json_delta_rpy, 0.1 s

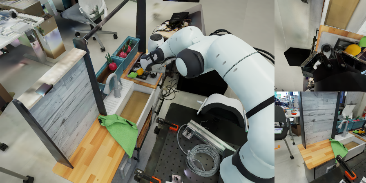R 554 -545 44, 6 -20 -98, 96 29 0, 36. Camera 245 361 914, 29 -60 -74, -90 -43 0

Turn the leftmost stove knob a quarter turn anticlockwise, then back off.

{}
